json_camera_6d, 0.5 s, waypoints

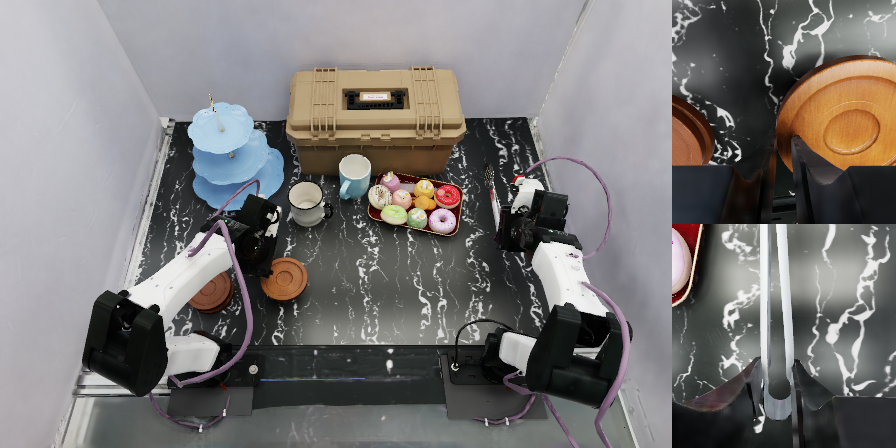R 397 32 974, 0 -17 99, 100 1 0, 20. L -169 110 955, 9 22 97, 98 14 -12, 12. Camera 947, -3 -51 -86
{"right": {"position": [0.397, 0.032, 0.974], "rotation": [0.010, -0.985, -0.172, 1.000, 0.010, 0.000], "gripper": 0.020}, "left": {"position": [-0.169, 0.110, 0.955], "rotation": [0.167, -0.965, 0.204, 0.982, 0.145, -0.119], "gripper": 0.012}}

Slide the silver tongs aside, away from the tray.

{"right": {"position": [0.436, 0.033, 1.007], "rotation": [0.109, -0.978, -0.180, 0.987, 0.127, -0.095], "gripper": 0.000}, "left": {"position": [-0.107, 0.095, 0.966], "rotation": [0.220, -0.959, 0.179, 0.970, 0.195, -0.145], "gripper": 0.000}}
